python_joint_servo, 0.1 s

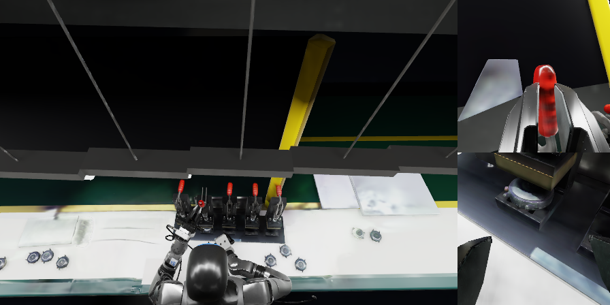R joints -24 -36 59 -28 42 19 -40, 240 2 50, 75 48 -45, 54 -84 1, 73. L joints -17 30 -11 -41 -20 -2 4, 276 62 322, 66 -46 60, -44 -88 -18, 12. Camera -84 -42 1213, 57 -1 -82, -1 -100 1
right.servo_j([-0.411, -0.622, 1.034, -0.492, 0.735, 0.331, -0.692])
right.gripper.move(0.073)
left.servo_j([-0.292, 0.519, -0.188, -0.715, -0.343, -0.040, 0.065])
left.gripper.move(0.012)

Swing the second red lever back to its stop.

right.gripper.move(0.074)
left.servo_j([-0.549, 0.465, -0.065, -0.827, -0.736, 0.518, 0.300])
left.gripper.move(0.010)
